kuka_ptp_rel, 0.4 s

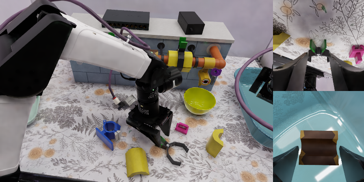R joints -16 113 57 18 16 12, 448 -472 29, 66 -48 -59, -58 -81 1, 85. L joints -52 118 84 -53 10 -112, 201 -54 35, -11 -15 -98, 86 -51 -2, 46. Camera -113 2 519, 72 5 -69, 11 -99 4

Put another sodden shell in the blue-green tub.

R: PTP_REL {A1 -0.01, A2 -0.35, A3 -0.03, A4 -0.54, A5 -0.09, A6 0.10}
R: GRIP(85.6)
L: GRIP(46.5)
